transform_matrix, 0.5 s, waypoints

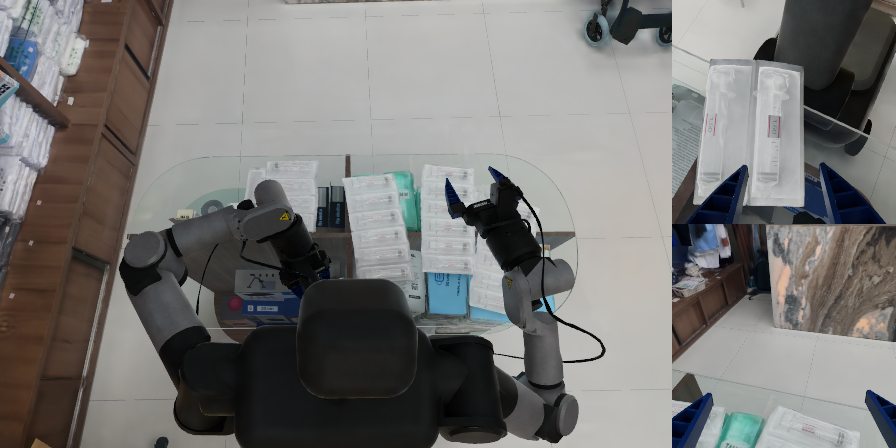R 436 -317 212, 92 26 -28, 27 -96 -2, 102. L 200 48 72, -55 -28 -78, -46 89 0, 47. Camera 14 -9 1178, 31 0 -95, -2 -100 -1
right matrix: 0.276 0.268 0.923 0.436 0.053 -0.963 0.264 -0.317 0.960 -0.024 -0.280 0.212; gripper: 0.102
left matrix: -0.697 -0.455 -0.554 0.200 -0.360 0.890 -0.279 0.048 0.620 0.004 -0.784 0.072; gripper: 0.047

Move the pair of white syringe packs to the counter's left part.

left matrix: -0.718 -0.410 -0.562 0.160 -0.326 0.912 -0.250 0.021 0.615 0.004 -0.789 0.018; gripper: 0.046
